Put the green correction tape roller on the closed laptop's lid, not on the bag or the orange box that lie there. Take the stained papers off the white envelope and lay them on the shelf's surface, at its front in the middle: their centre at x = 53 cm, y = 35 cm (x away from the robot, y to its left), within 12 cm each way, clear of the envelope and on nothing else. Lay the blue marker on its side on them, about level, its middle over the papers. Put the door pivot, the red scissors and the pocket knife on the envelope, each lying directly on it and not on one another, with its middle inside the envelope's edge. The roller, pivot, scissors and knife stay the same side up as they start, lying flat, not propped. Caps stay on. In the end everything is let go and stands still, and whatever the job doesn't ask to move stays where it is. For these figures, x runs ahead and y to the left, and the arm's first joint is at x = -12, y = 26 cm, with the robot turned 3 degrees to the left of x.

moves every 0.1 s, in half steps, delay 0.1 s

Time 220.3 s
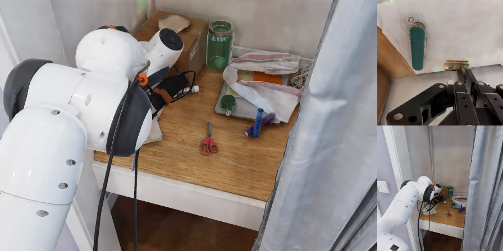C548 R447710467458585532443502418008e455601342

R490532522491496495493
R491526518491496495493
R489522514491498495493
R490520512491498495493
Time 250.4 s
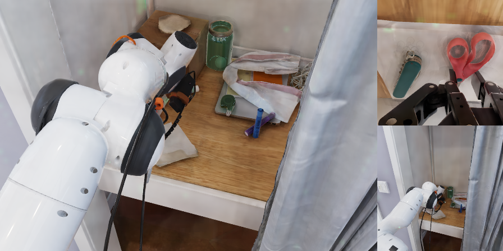C548 R454720460455588513472499404026e460614344

R501498496
R501498496
R501500496
R498500496
R498498496
R498498496
R498498496
R498498496
R498498496
R498498496
R498498496
R498498496
R498498496500500500516
R500498497500500500516
R500498497500500500516
R501496498501502498509
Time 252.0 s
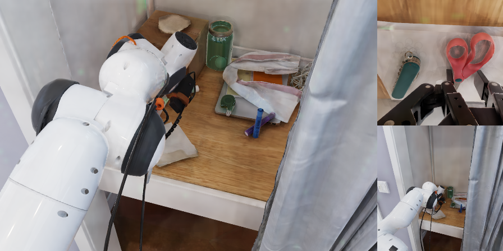C548 R454720460455588512472499404037e460613344

R503456500
R503416503
R512416476503506505540
R518432445504512511540
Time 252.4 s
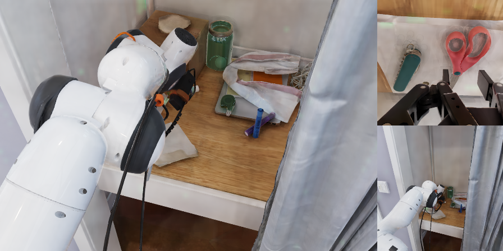C548 R454715460455588513472500404044e461610343

R517460434501512514540
R522496422503514515531
R521518424506514515523
R515528430507514513514
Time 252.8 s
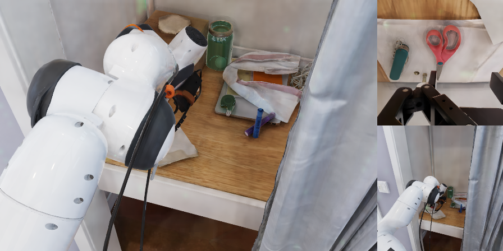C548 R458709451450585515468498405076e466599337

R509522451507512511505
R508518465506510505500
R508514478506508502500
R506514487506508502500
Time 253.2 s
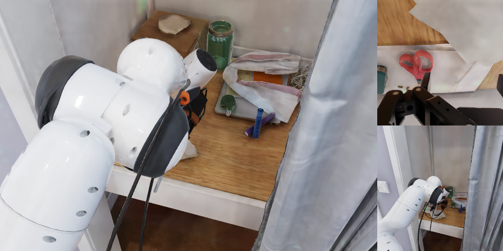C548 R460714441447583518465497406085e470595332

R508512491506506502500
R508510496506506502500
R510508500506506502500
R510506503506508502500
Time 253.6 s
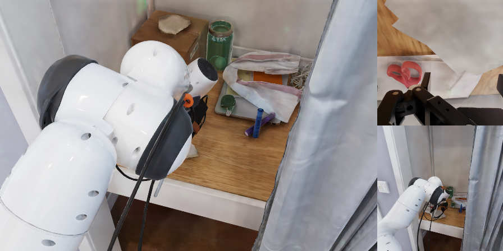C548 R460717437446582518464497407085e472594331

R509506505506508502500
R509506505506506502500
R509504508504506501500
R510500513506506499500
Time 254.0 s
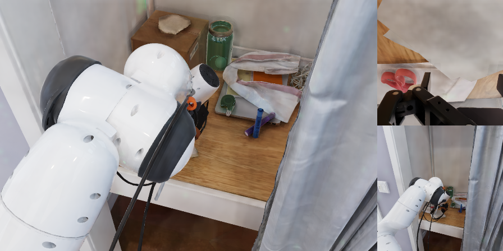C548 R461719435445582519464497407085e473594330

R509496518506506499500
R508494519506506499500
R506494521506506499500
R506494521506506499500
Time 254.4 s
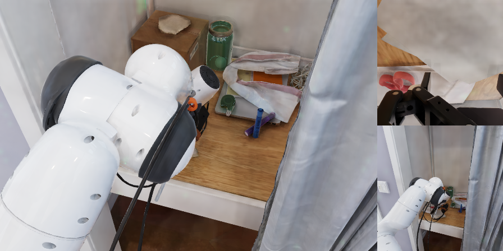C548 R461719434446582519464498407085e473594330

R505496517504504501500
R504498511
R502500507
R502500507
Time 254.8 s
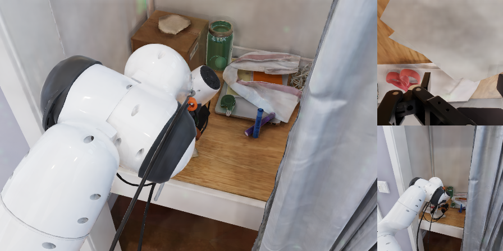C548 R461719436446581522462499408085e473594330

R502500504
R502500504
R502500504
hold
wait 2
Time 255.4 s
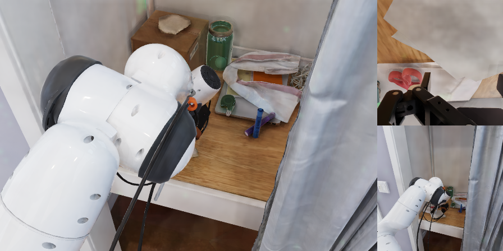C548 R462718436446581522462500408085e473594330

hold
R497504500
R497504500
R497504500
R497504500
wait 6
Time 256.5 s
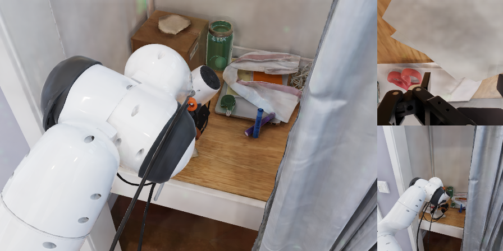C548 R461719436446581522462500408085e473594330

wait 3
R501508498
R501514498
R501520498
R502522501
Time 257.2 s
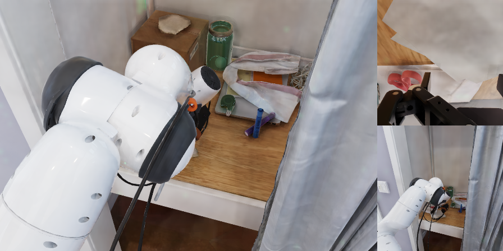C548 R462720436446581522462499408085e473595331

R502522501
R502522504
R502518504
R503512505
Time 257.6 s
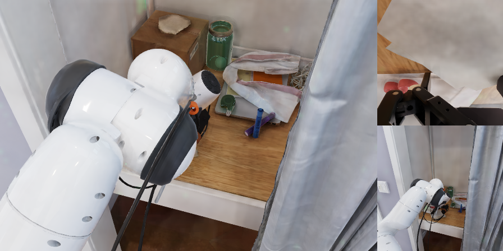C548 R461722436445581521462498408085e473597331

R503508505
R505504504
R503504503
R502504501
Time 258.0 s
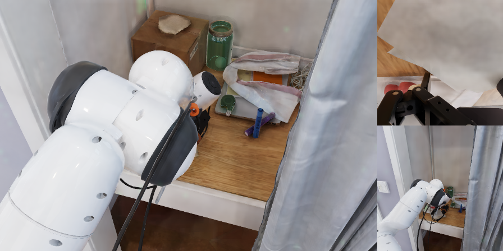C548 R462723436445581522462499408085e474598332

R502504501
R502504501
R502504501
hold
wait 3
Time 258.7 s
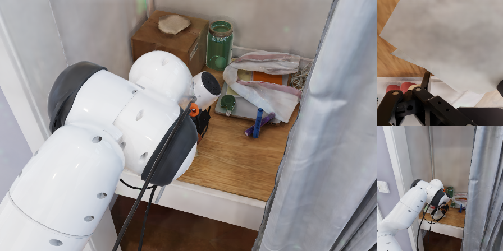C548 R462724437446581522462500408085e474598332

hold
R509498492
R520498488
R529496483
R536496478
R541496474
R542496470
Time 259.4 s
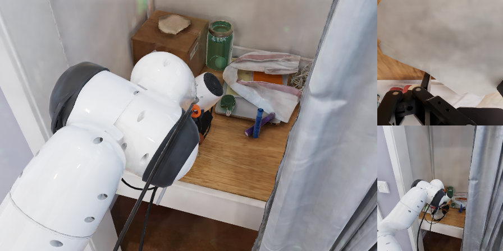C548 R464724436446581523461500408085e474598331

R542496467
R541496466
R540496463
R539496462
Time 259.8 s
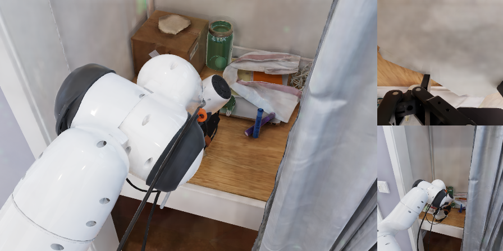C548 R470724435447581524460501408085e476598330

R538496459
R538496459
R537496461
R533498462
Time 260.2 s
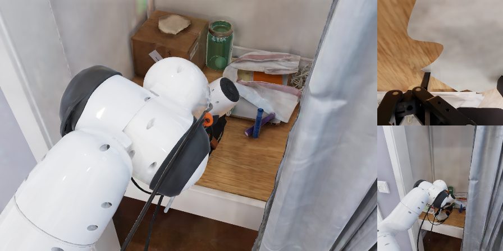C548 R475724432447581524460501408085e478598328

R529498464
R521498468
R520498470
R521498468
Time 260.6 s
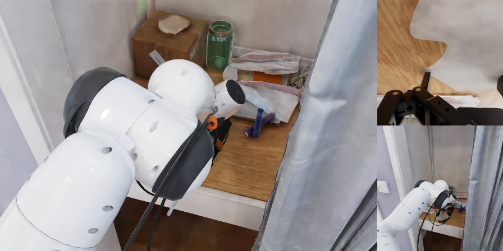C548 R478724431447581524460501408085e479597327

R524498468
R525498466
R520498470
R515498471
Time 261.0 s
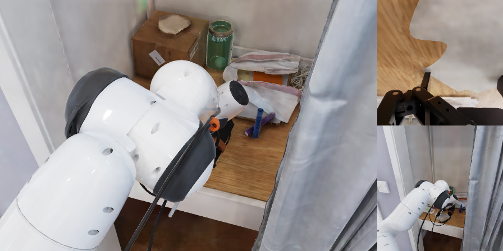C548 R480724430447581524460501408085e480597327

R510498475
R507498475
R507498475
R507498475
R507498475
R507498475
R514498473
R520496470
R521496468
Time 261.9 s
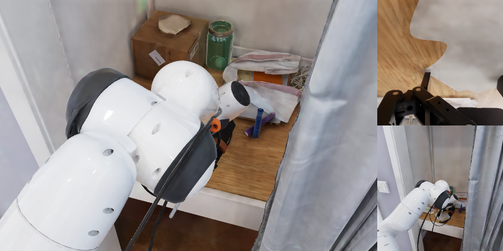C548 R480724429447581524460501408085e480597326

R525494466
R525494466
R525494466
R521494468
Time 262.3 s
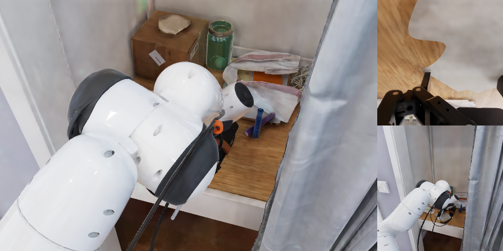C548 R483724428447581524460501408085e481597326

R515494471
R510494475
R509494476
R508494478
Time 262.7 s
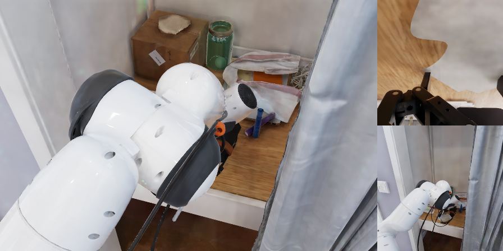C548 R484724427447581524460501408085e482597325

R508494478
R506494479
R504494483
R501494486
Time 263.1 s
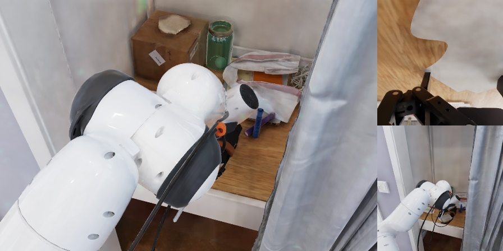C548 R485724426446581523461500408085e482597325

R499494492
R497494495
R494494498
R496494499
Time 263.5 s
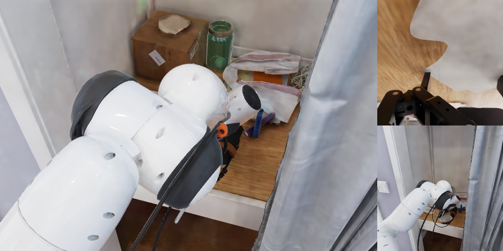C548 R486724424446581522462500407085e482597324

R496494499
R497494500
R497494503
R499496504
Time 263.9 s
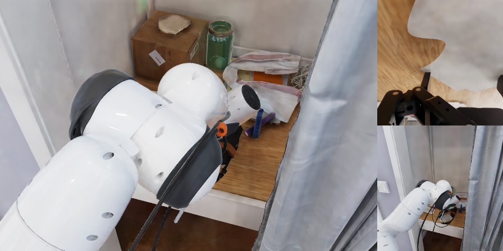C548 R485723424446581522462500407085e482596324

R499498504
hold
hold
hold
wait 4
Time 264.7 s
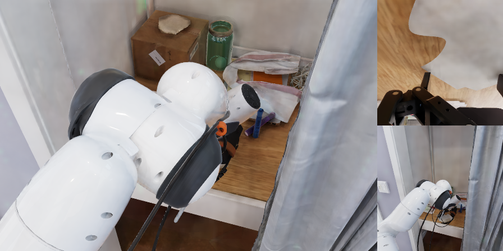C548 R485723424446581522462500407085e482596324

hold
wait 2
R493462505
R487422507
R504410508498498483500
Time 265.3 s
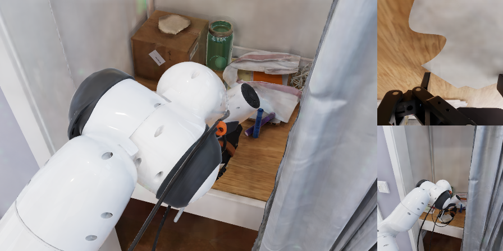C548 R485722425446581522462499408085e481595324

R525410505494492467500
R548432498491488451464
R561452498489486444464
R570468500490486443467
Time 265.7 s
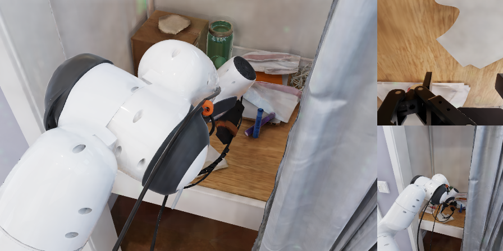C548 R488709427457588518466502406077e476587323

R576478505491488441476
R582484507493488442486
R584484511493486442495
R584484514493486442500
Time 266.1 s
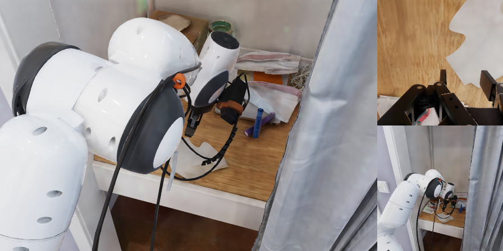C548 R499706427482598510474505404049e468583326

R585482520493486442500
R584482524494486444500
R582482526494484444500
R583484528494484444500
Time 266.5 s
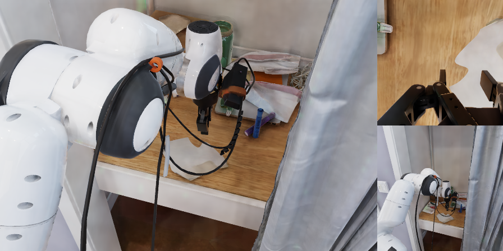C548 R510703428509599505482506402049e462582329

R583486528494484444500
R583492534494484444500
R583498537494484444500
R559504535497486459500
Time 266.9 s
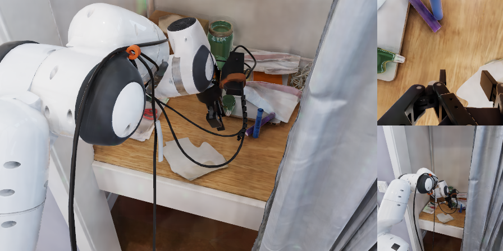C548 R522700428536593501491505401049e456583332

R555508537497486462500
R552508537498488465500
R553504536498488465500
R539506534500490474500
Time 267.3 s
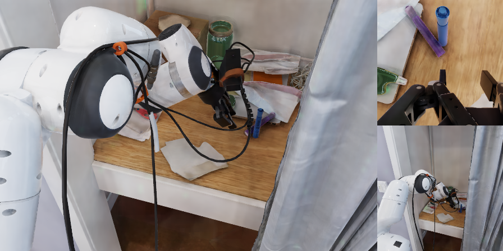C548 R530699429553585500497503400049e452586336

R532510534500490477500
R528510533500490477500
R528510533500490477500
R525512533501490480500
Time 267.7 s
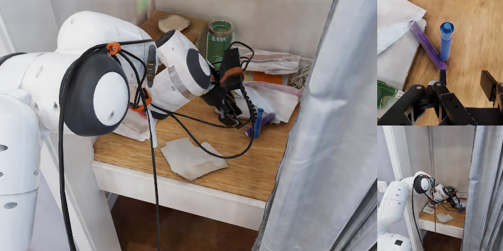C548 R535699430561579500499501400049e450590339

R523514532501490480500
R523512532501490480500
R522512530499490482500
R513510529500490487500
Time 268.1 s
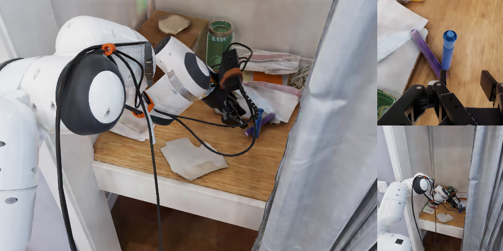C548 R538700431568574501501500400049e448592340

R507510529502492491500
R503508528502492494500
R503506528504494495500
R501506527504494495500
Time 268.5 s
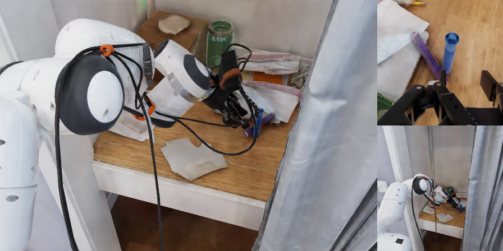C548 R539701431570572501502499400049e447594342

R503506525504494495500
R501508521501494496500
R501506514
R501504508
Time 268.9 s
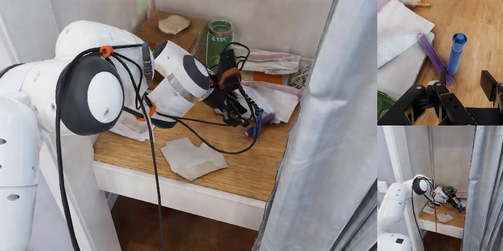C548 R539701434571571503505500400049e447595342

hold
hold
R500496497
R500498497
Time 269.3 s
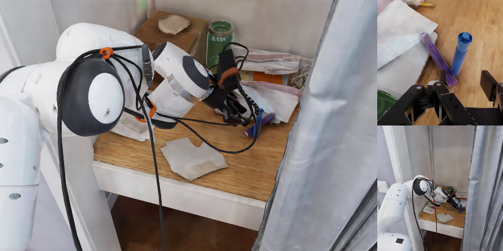C548 R540702435571570504505500400049e447597343

R498498496
R498498496
R498498496
R498498496
R498498496
R498498496
R498498496
R498498496
R498498496
R498498496
R498498496
R498498496
R498500496
R498500496
R497502497
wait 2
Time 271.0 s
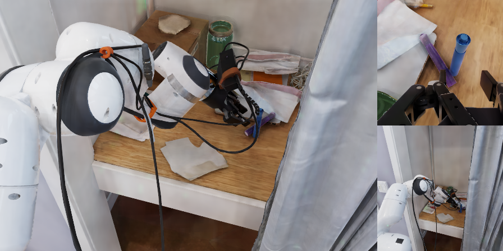C548 R540701435571570504505500400049e447596343

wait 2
R513514503
R529524503
R539532503
R536532506
R536536513
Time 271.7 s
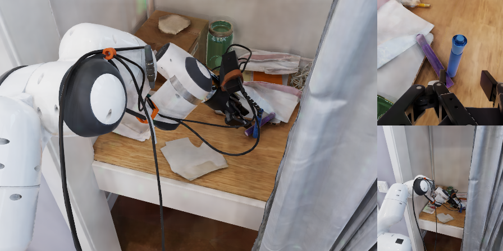C548 R541703433571571503504500400049e448597343

R532534521
R531532525
R531530525
R530528524
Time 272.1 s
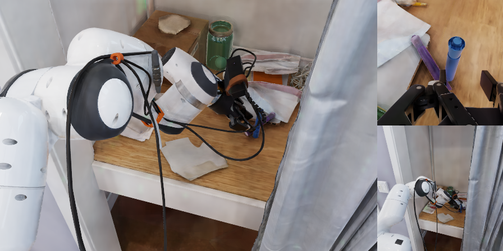C548 R544706432571571503504500400049e450599343

R530528524
R530528524
R527526524
R522522523
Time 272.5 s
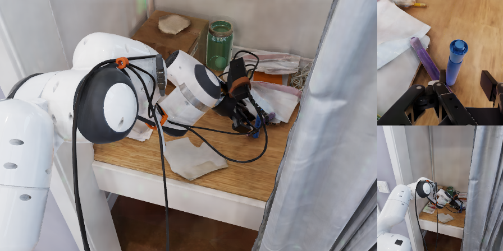C548 R547707433571571503503500400049e452601344

R516520521
R514516521
R512516520
R510514519
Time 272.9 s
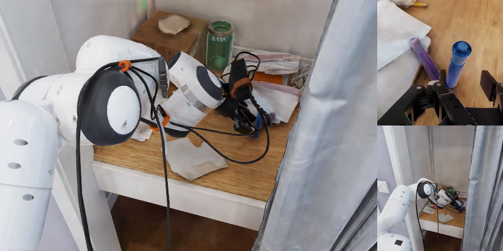C548 R548709433571570503504500400049e453603344

R509508515
R506502512
R501498508
R499494504
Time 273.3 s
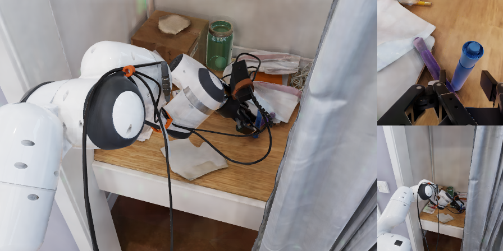C548 R549711435571570504506500400049e454606345

R498496499
R498498496
R498498493
R498498493
R498498493
R498498493
R498498493
R498498493
R498498493
R498498493
R498498496
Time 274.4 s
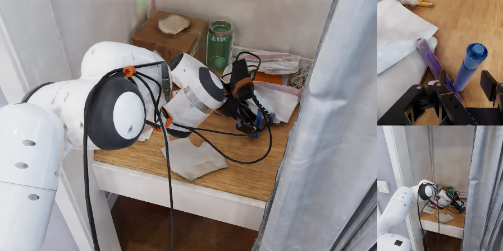C548 R549710436571570504506500400049e454607345

R498496496
R497496497
R497496497
R498496499
hold
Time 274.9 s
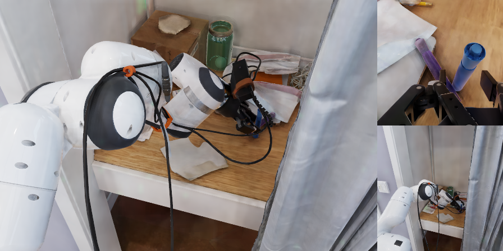C548 R549710435571570504505500400049e454606345

hold
R497500500500500500460
R497502500500500500460
R497500500500500500460
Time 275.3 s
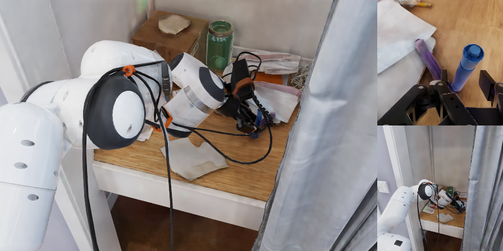C548 R549710435571570504505500400041e454606345

R499500502500500500464
R500500500500500500473
R500500500500500500483
R500500500500500500483
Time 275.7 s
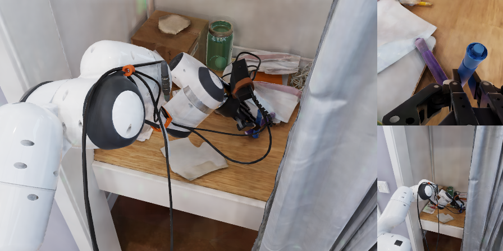C548 R549710435571570504505500400018e454606345

R500500500500500500483
R500454500
R500410500
R481404492499500514490
R458418479497500526490
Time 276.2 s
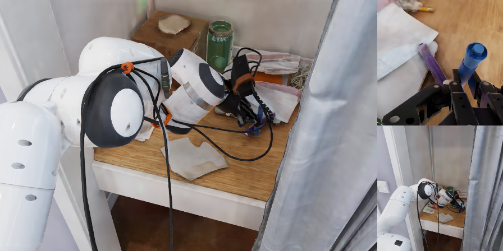C548 R549705436571570505506501400018e454603343

R441454468494500542490
R438482462495500550490
R441500462494500555490
R445506463496498556490
